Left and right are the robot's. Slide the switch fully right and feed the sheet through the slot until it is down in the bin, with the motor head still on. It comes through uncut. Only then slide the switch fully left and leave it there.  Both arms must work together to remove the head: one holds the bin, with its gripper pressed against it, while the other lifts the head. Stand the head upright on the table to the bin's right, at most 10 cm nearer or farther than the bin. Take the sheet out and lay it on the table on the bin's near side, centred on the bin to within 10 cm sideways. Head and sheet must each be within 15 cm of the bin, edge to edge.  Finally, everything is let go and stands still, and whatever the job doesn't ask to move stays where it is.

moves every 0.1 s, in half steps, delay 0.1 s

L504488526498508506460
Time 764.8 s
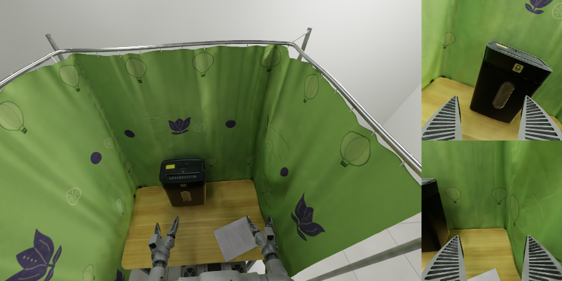C546 R567774357496538593600500504119e554730194 L436772350493535593592467519119e461735190

L508474555493518514460
L514462565495520514460e410618580
L517456569497520514460e402620610
L515460571495522516460
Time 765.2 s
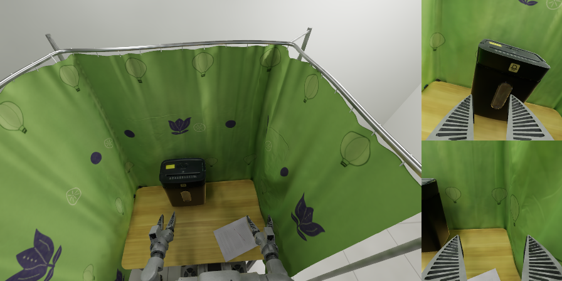C546 R567774357496538593600500504119e554730194 L437769359501541591597476510042e449751203

L513458569497520516460
L513454571497520516474
L511456573495520516494
L499464570491518519500e281454631
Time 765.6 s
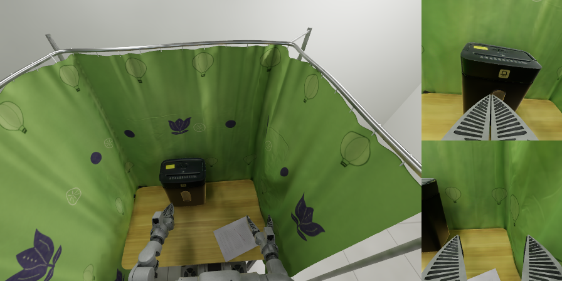C546 R567774357496538593600500504119e554730194 L441763371509543590599484497000e430764227

L495462578487520521500e281430659
L488454589484522525500e277394679
L481444601484522527500e285356684
L471452576488514523500e339366631
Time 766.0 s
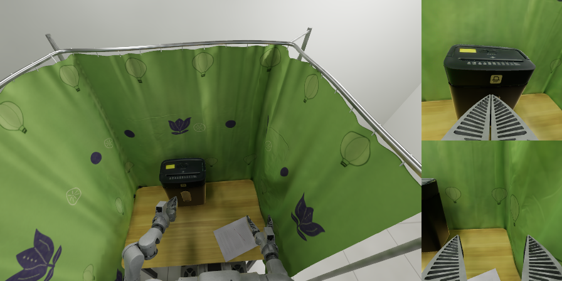C546 R567774357496538593600500504119e554730194 L447760381519550585598490485000e405754246

L459454577489506521500e372350612
L477462577487506515500
L487462579489506513500
L482462555497502510500e461390549
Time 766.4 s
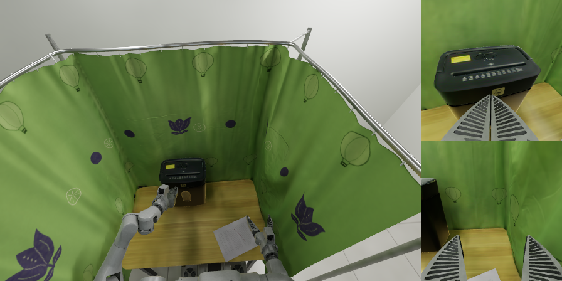C546 R567774357496538593600500504119e554730194 L444756395519561577598498478000e384729268

L484462555496498506500e469374548
L494480564484498505500
L480454585485494507500
L479440567498494506500e505430567
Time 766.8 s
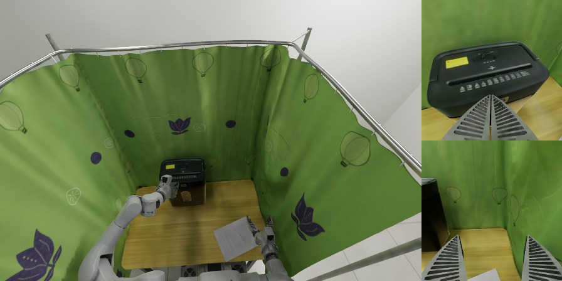C546 R567774357496538593600500504119e554730194 L444757404516571569598498479000e381710283

L492444566498492504500e513446569
L495470568490488501500
L499462576492490501500
L498456560498492500500
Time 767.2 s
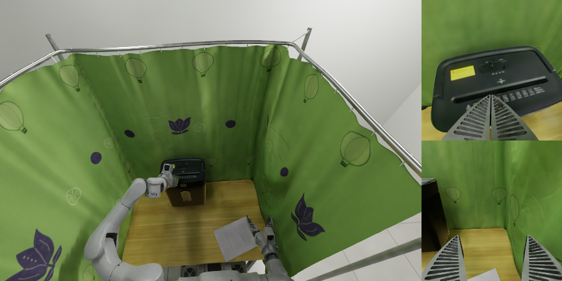C546 R567774357496538593600500504119e554730194 L443755415510577563599500484000e385699298

L499464550498490500500
L501484540496488500500e520436535
L499472540500488500500
L500468534500492498500
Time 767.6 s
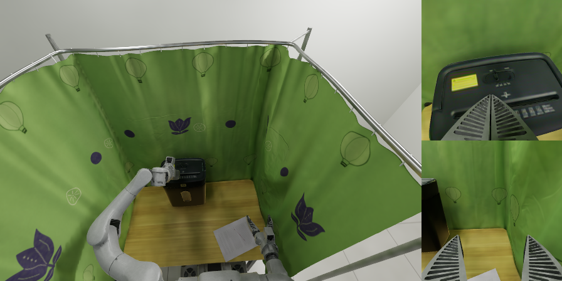C546 R567774357496538593600500504119e554730194 L442753423505579561600500492000e389689307

L500484526498494500500
L501492518
L503488516500496500500
L503496514498494500500e513470513
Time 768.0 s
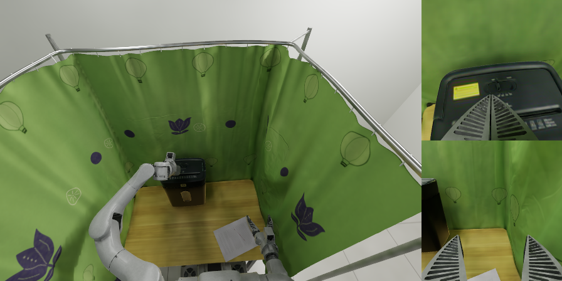C546 R567774357496538593600500504119e554730194 L442752426503580560600501495000e392683310

L503494516e513466513
L503482520500496498500
L501484514
L504494504
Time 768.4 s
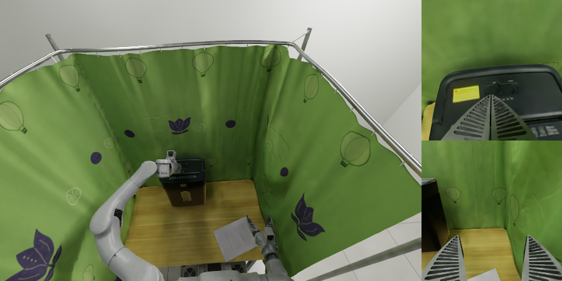C546 R567774357496538593600500504119e554730194 L442752429501581559600500498000e394679312

Le502488498
Le500488498
L502490504
L502494502
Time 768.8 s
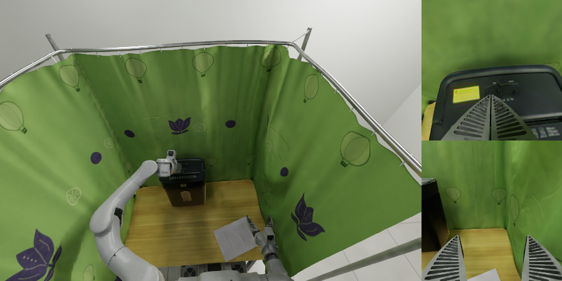C546 R567774357496538593600500504119e554730194 L442751429501581559600500498000e394678313

hold
hold
hold
hold
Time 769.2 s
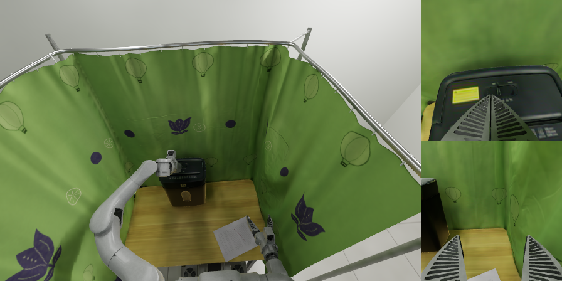C546 R567774357496538593600500504119e554730194 L442752429501581559600500497000e394678313

hold
L500502504
L501506508500496500500
L501508510
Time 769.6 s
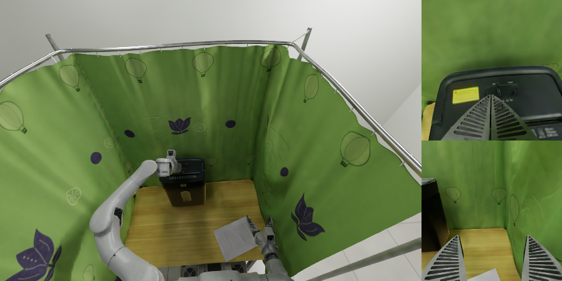C546 R567774357496538593600500504119e554730194 L442752430501581559600500498000e395677313

L500506506e510474505
L498508506498496500500e510468503
L501482516
L503492516502496500500
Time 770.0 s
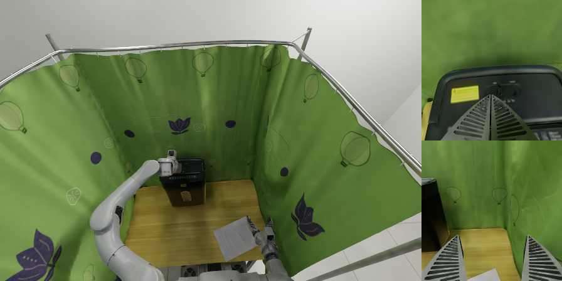C546 R567774357496538593600500504119e554730194 L442754431500582558600500501000e396674314

L503504508
L502506506e512476505
L497508508500496500500e514470505
L503486518
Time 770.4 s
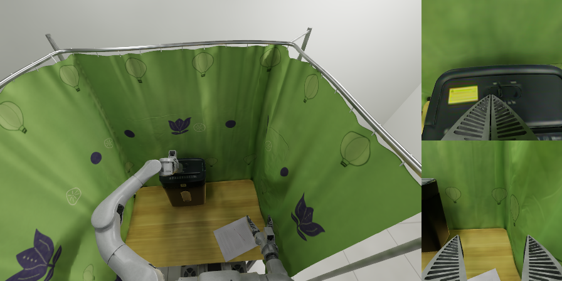C546 R567774357496538593600500504119e554730194 L442756432498582557600500503000e398673315

L503490512
L501504508500498502500
L499506510500496502500e517480509
L501508510500496500500e519476509
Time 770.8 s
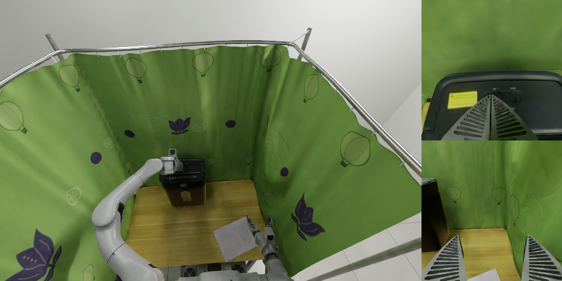C546 R567774357496538593600500504119e554730194 L442758433497582557600500505000e400670316

L505488514
L503494510502498500500
L502506506
L500508504e516484507
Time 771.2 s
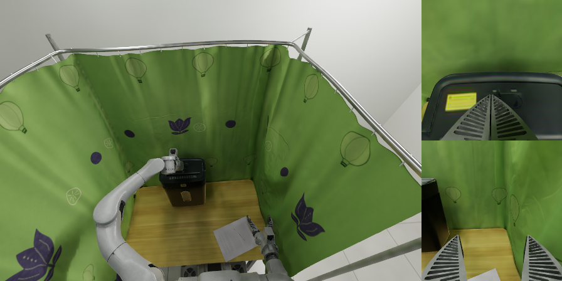C546 R567774357496538593600500504119e554730194 L443757435497582558600499506000e402668317

L500510502e514480505
L500500500
L500500500500500500500
L500494504
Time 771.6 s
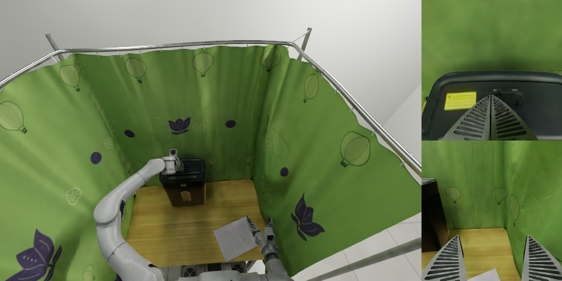C546 R567774357496538593600500504119e554730194 L442758435497582557600499507000e402668318

L500494504
L510494501
L518492501
L526494502
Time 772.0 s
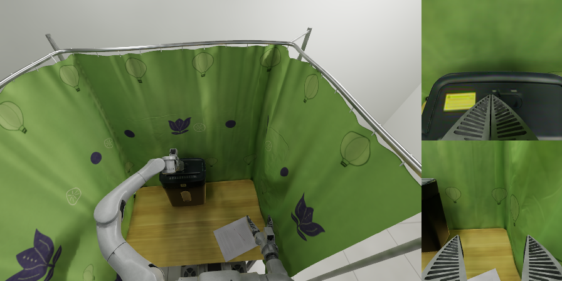C546 R567774357496538593600500504119e554730194 L444757435497582557600499507000e403667318

L528496504
L532498502e525474510
L534500502e527470510
L536482508
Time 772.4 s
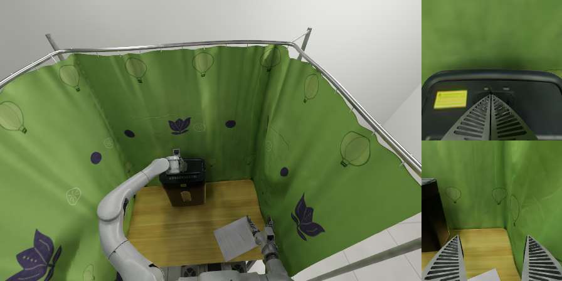C546 R567774357496538593600500504119e554730194 L450757436496582557600499507000e407665320

L536490506
L524498502
L518500501e522478505
L514500501e522474503
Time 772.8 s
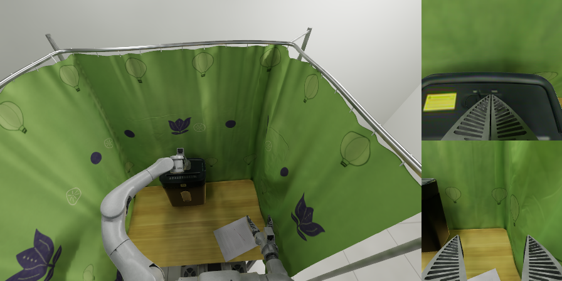C546 R567774357496538593600500504119e554730194 L453758436496582557600499508000e409662321

L520488505
L512476499
L501466492
L494450464e483458463
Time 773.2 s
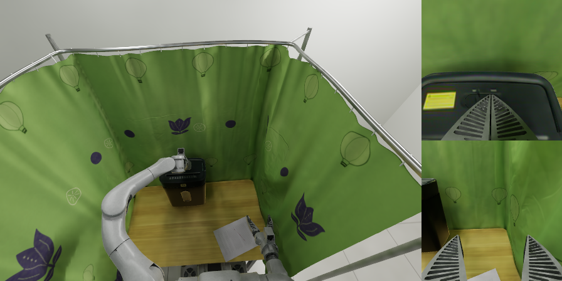C546 R567774357496538593600500504119e554730194 L454754435497582558600499507000e410658319

L486440437498504502500e472448446
L490440435500506500500
L491464429498508502500
L491486433496508502500
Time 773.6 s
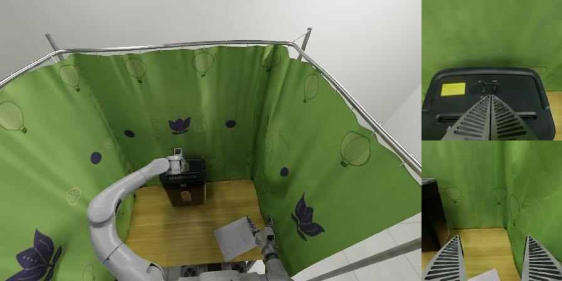C546 R567774357496538593600500504119e554730194 L452746422499583556600499504000e405652311

L492488435494508502500e481472455
L493492431494508502500e485468453
L502476442498510502500
L502484464498508500500
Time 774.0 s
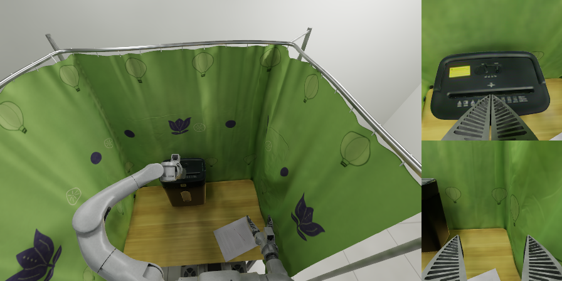C546 R567774357496538593600500504119e554730194 L452744409501585553600499499000e400648303

L496494470
L496498466498504502500e500478474
L498496466498506502500e506470474
L505480480
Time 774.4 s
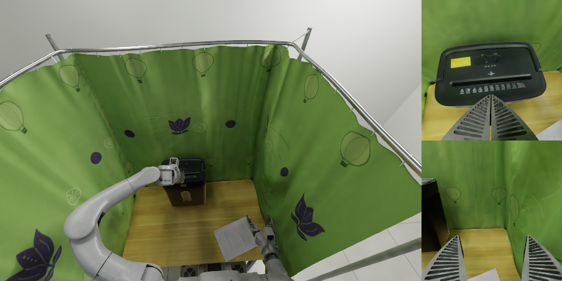C546 R567774357496538593600500504119e554730194 L451745403502586551600500496000e399646298

L503488482500504502500
L499498482
L497500484e509480489
L497500484498502500500e513476487
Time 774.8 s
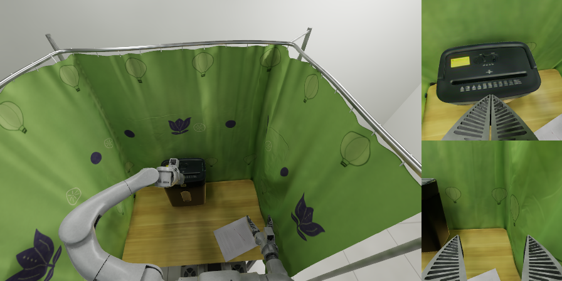C546 R567774357496538593600500504119e554730194 L450744399503587550600500495000e399643295

L503488492
L503492490500502502500
L501498490
L498500494
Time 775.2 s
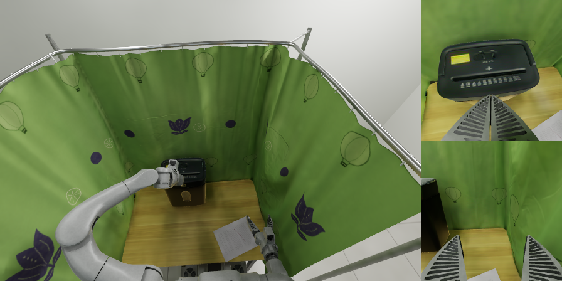C546 R567774357496538593600500504119e554730194 L451742398503586550600500494000e400640293

L498502494e508488495
L498504494e508488497
L502496500
hold
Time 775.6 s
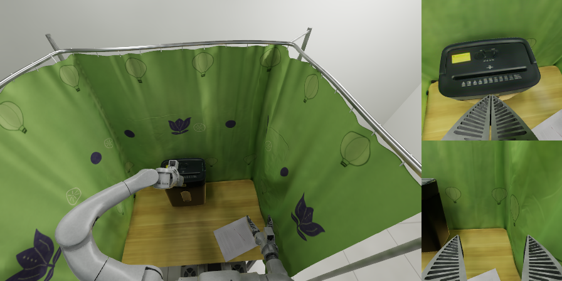C546 R567774357496538593600500504119e554730194 L451742397503586550600500493000e401639293

hold
hold
hold
hold
hold
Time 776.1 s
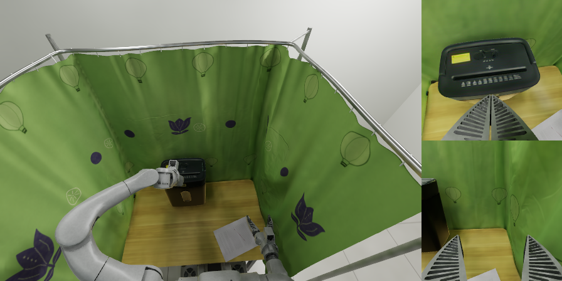C546 R567774357496538593600500504119e554730194 L451743397503587550600501493000e401639293

hold
L515520481496500500540
L531540464494498500540
L535550456494494500528
L535550456492494499506
L535552456492494499500e533482518
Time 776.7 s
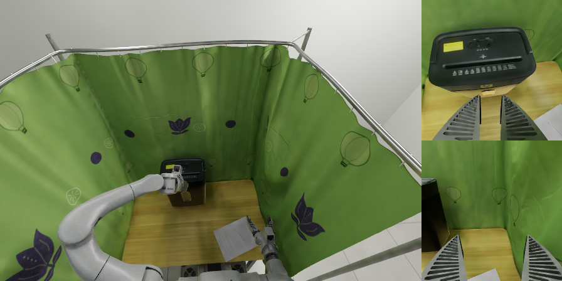C546 R567774357496538593600500504119e554730194 L457751389502589546600500496039e403639295

L533552458492494501500e539478521
L537542460494496502500
L537546458494496500500
L535550456494496500500
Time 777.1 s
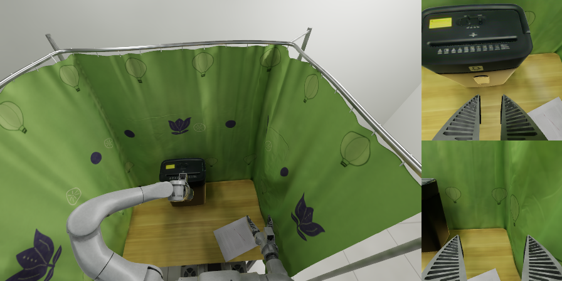C546 R567774357496538593600500504119e554730194 L464761381501591541600499500039e409637300

L535552458492494501500e536498533
L535554458492494501500e540500537
L535554460492496499500
L535556458492494499500
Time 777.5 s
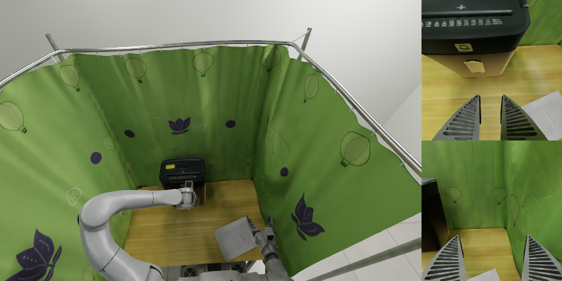C546 R567774357496538593600500504119e554730194 L471771372499593537600500504039e415638307

L535558462492494499500
L533560462490494499500
L533562462490494499500
L533562464492492499500
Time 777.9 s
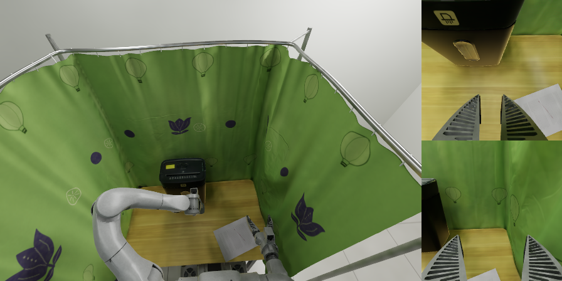C546 R567774357496538593600500504119e554730194 L478782366498595531600499509039e421643315

L533564462492492499500e517556551
L531566462490492499500e513564551
L529568464490494499500
L528566470490494499500
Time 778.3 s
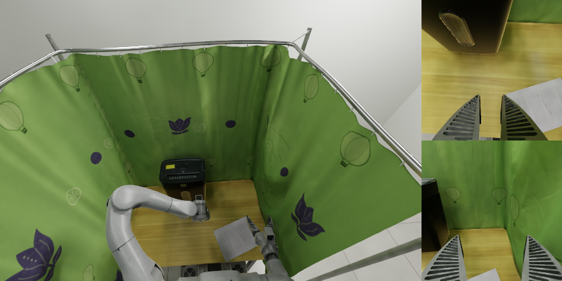C546 R567774357496538593600500504119e554730194 L484794359497597526599499514039e425653325

L530566472490492497500e517568541
L532566472490490497500e513576539
L528568470492490499500
L528568472492492499500
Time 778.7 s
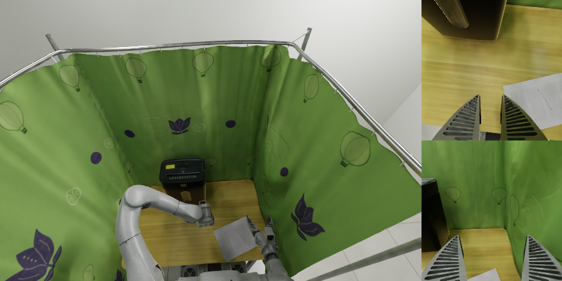C546 R567774357496538593600500504119e554730194 L490807353497598519598499520039e429665332

L530568476492492497500e516576527
L532568476490492497500e510582523
L528570472490490497500
L530570474492490497500
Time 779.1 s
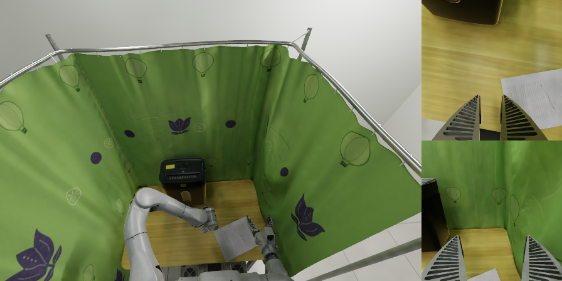C546 R567774357496538593600500504119e554730194 L496820348497599513597499526039e434679337

L532568478492492497500
L532566476490492497500e516578507
L532566474490492497500e510582503
L524566472490492497500
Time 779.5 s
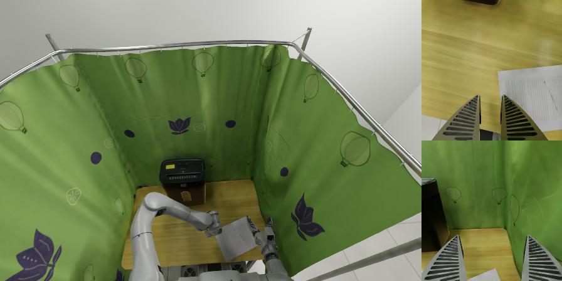C546 R567774357496538593600500504119e554730194 L502832345499600507595499532039e438691338

L517544479494496500500
L517534485496496498500
L519532487496496498500
L515532489496496500500
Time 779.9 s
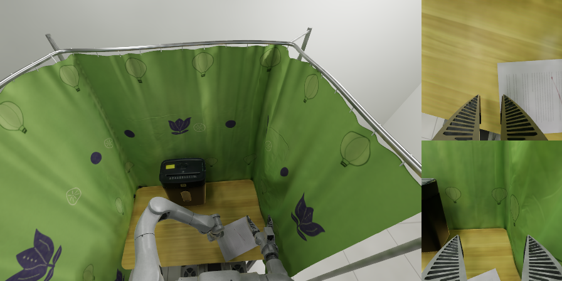C546 R567774357496538593600500504119e554730194 L505840341499600504594500535039e440701338

L515526491496496500500e500538494
L513520493e494536494
L505520490496498500500
L505516492
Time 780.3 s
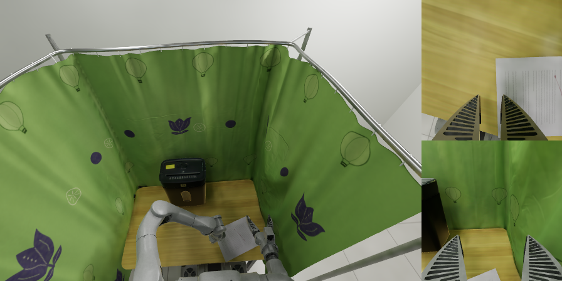C546 R567774357496538593600500504119e554730194 L507845339499600501593500537039e441706338

L506512496
L506510496498498498500
L506512498
L506512496
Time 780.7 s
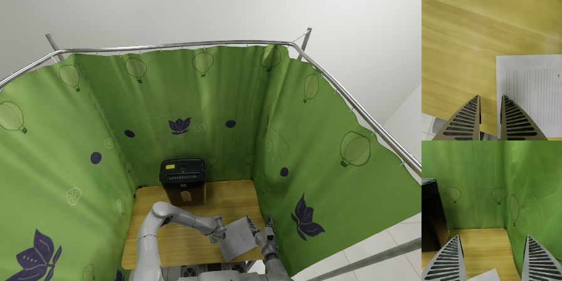C546 R567774357496538593600500504119e554730194 L507847339500600500592500538039e442708337

L506506496
L504502498
hold
hold
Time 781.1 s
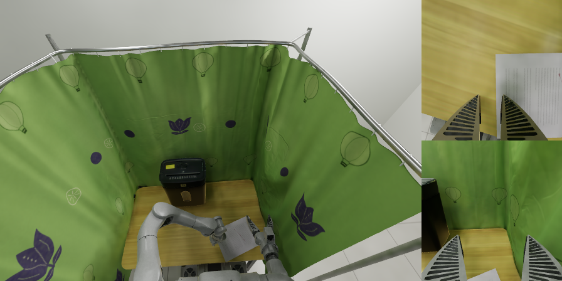C546 R567774357496538593600500504119e554730194 L508847338500600500592500538039e442709337

L504506500
L506508500
L508510499
L506506500
L506506500
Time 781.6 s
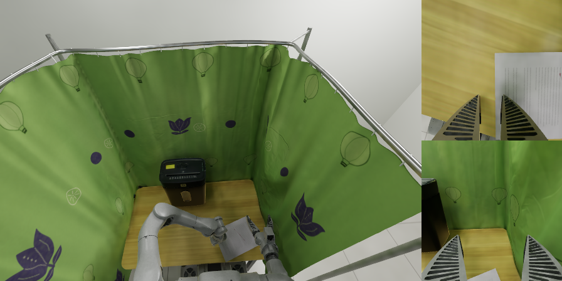C546 R567774357496538593600500504119e554730194 L509849338500600500592500538039e443710337

L508508501
L510510499500498500500
L508508501
L506506500
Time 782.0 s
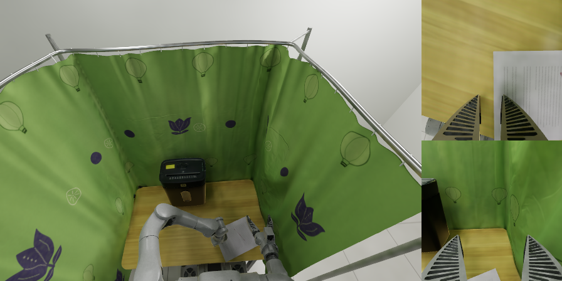C546 R567774357496538593600500504119e554730194 L510851338500600500592500539039e444712337

L506508500
L508510501e502518496
L506506502e498514496
L502508498
